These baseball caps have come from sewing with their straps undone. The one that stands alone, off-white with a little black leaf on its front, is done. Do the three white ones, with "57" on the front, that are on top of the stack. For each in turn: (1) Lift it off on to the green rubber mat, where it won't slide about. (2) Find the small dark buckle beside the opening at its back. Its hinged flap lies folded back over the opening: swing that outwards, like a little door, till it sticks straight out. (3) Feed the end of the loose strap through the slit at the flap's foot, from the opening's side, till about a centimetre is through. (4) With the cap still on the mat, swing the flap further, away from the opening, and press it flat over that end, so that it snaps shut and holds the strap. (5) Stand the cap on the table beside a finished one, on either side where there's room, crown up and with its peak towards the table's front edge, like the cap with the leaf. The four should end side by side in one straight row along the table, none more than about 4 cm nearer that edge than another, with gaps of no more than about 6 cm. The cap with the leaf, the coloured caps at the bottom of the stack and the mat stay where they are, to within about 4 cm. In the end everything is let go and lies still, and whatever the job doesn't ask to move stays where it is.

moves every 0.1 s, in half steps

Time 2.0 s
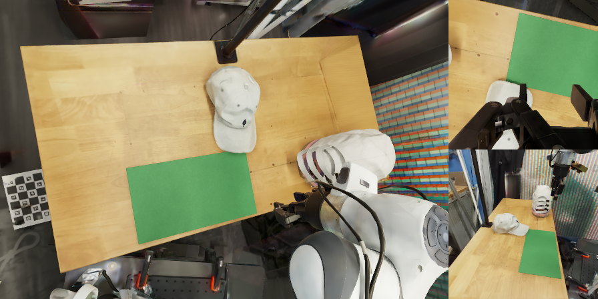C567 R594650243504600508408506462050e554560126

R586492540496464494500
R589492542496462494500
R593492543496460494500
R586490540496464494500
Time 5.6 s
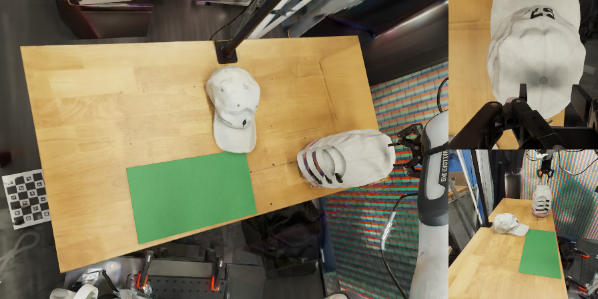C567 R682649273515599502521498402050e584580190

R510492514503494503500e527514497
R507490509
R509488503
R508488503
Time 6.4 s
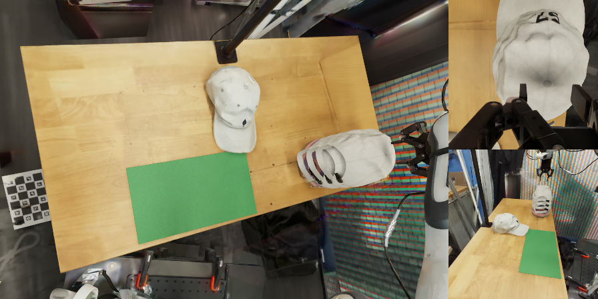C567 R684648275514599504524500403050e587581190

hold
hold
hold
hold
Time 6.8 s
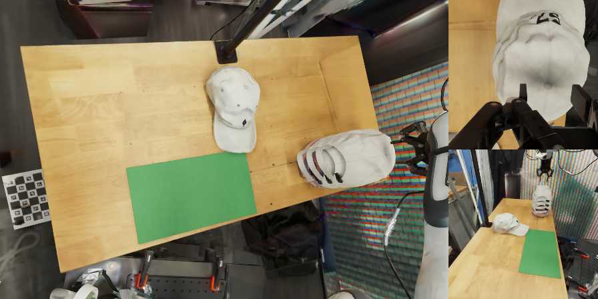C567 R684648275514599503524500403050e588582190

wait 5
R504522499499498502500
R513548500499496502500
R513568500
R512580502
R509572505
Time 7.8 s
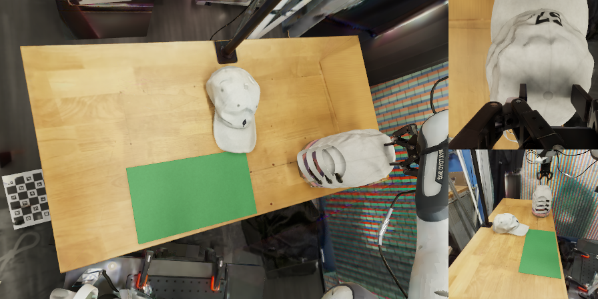C567 R685655274513599501525498403050e589584192

R502558505e510498491
R500534506506498500500e507494486
R499516502506500500500
R500506500505502498460
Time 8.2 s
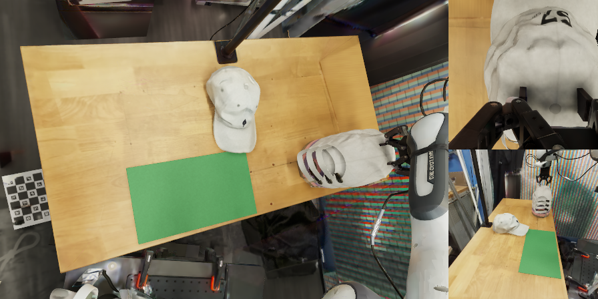C567 R686662275512599502527499404050e591586192

R498504499505502498460
R494504500503502497460
R494504498503502499463
R493504495502502501471
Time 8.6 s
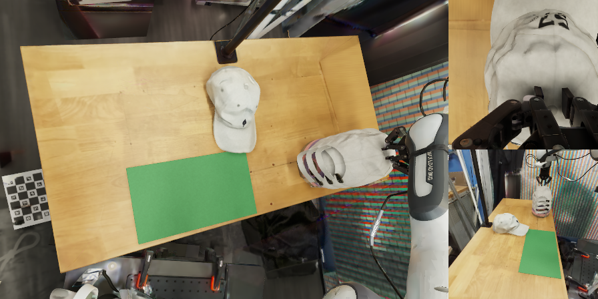C567 R687662275513599503527499404019e591585191

R493500495502502501480
R492500497502502501483
R492500497502502501483
R492500499500500500483
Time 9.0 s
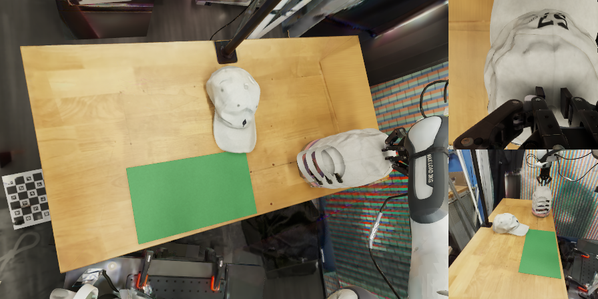C567 R687662275514599504526500403017e590584190

R494500500
R494500500
hold
hold
R498464499
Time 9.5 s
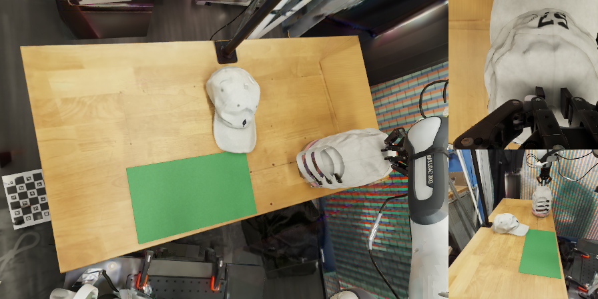C567 R686662275514599504526500404017e590583190

R498428499
R500394500
R504370501
R509362503
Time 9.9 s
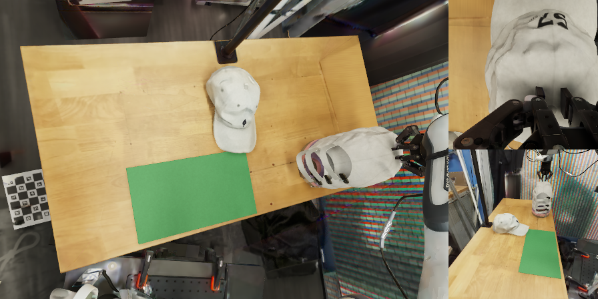C567 R684649274512599504527501404017e589582188

R516364503
R522406503e532528507
R524448504e531528509
R525482507
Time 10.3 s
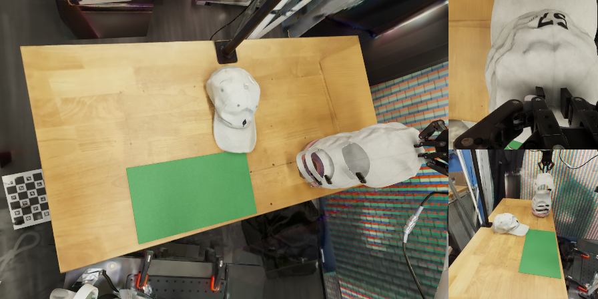C567 R683635274513599504527501404017e590581187

R525498507
R523500506
R523498508
R524494510
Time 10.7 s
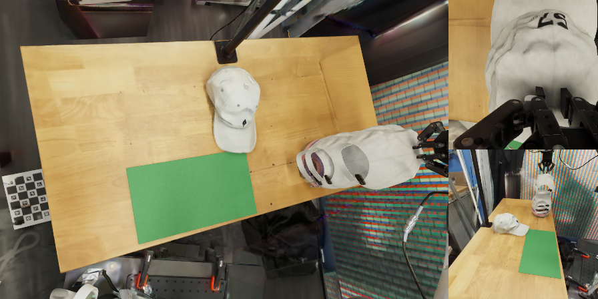C567 R684637273512599502526499404017e591582188

R521486514
R514478513
R507474511
R502476507
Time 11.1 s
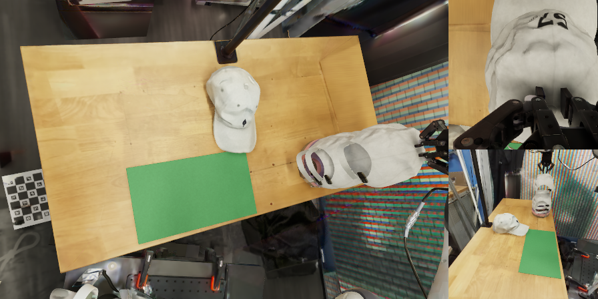C567 R686637275513599503526499403017e593585189

R499484502
R498494499
hold
R497504497
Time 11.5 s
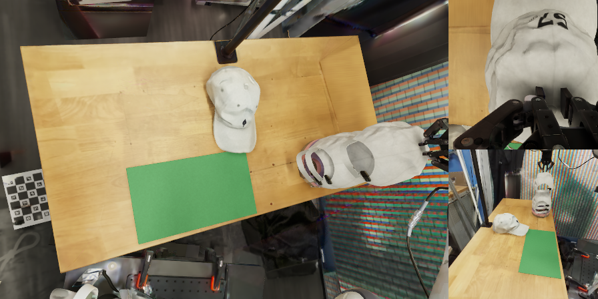C567 R686634275514599504526500404017e593585189

R497504497
R497504497
R497504497
R497504497
R497504497
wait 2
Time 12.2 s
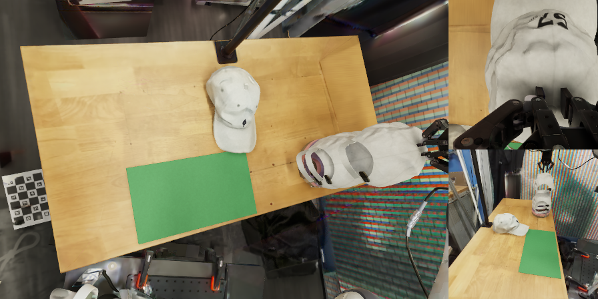C567 R686635275513599503526500403017e593585189

hold
hold
R500496500
R500496500
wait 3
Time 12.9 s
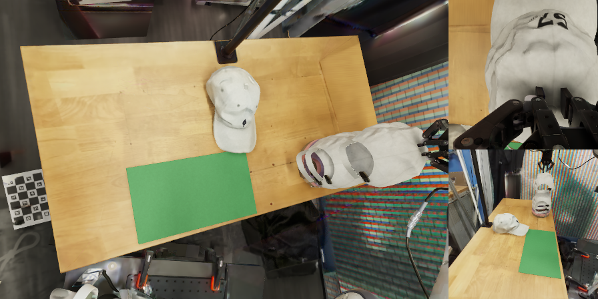C567 R686635275513599503526500403017e593585189

hold
hold
hold
R472488495
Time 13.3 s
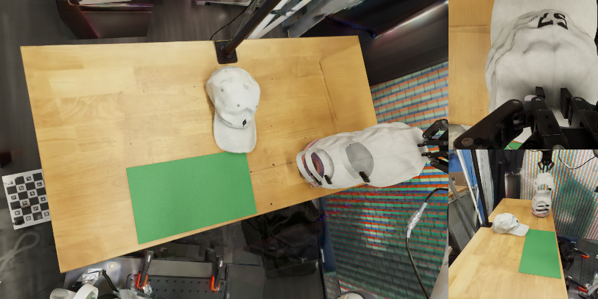C567 R686635275513599504526500403017e592584189

R444476489
R433470485
R414472479
R405480474
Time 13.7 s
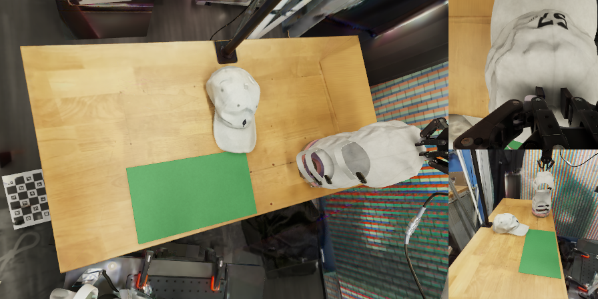C567 R679631274514599504528500404017e587579186

R402490470
R399498467
R397502467
R397504467
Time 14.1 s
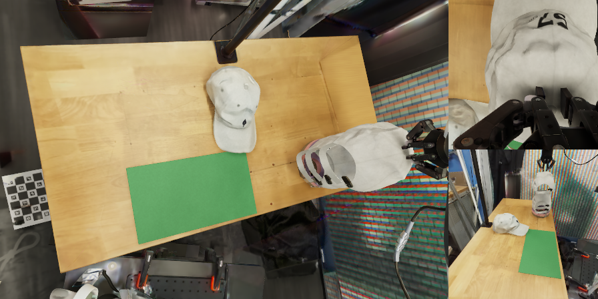C567 R665630272513599504528500404017e578570178

R423504471
R423504471
R423504471502506501490
R415504471502506501490
